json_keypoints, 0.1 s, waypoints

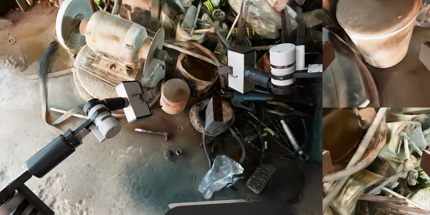R 675 -71 274, 70 30 -65, 63 18 76, 74. L 583 169 158, 38 -66 -65, -92 -34 -19, 74. Camera 222 201 950, 37 -6 -93, -5 -100 5
{"right": {"points": [591.2, -106.3, 351.6, 645.9, -79.1, 238.2, 704.8, -62.3, 309.5]}, "left": {"points": [537.2, 247.9, 235.8, 539.9, 152.5, 149.2, 626.3, 184.7, 167.4]}}

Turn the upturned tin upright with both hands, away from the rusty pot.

{"right": {"points": [596.0, -82.5, 358.0, 642.8, -60.4, 239.9, 709.7, -51.9, 305.5]}, "left": {"points": [537.6, 248.2, 236.5, 540.3, 152.6, 150.1, 626.7, 185.0, 168.3]}}
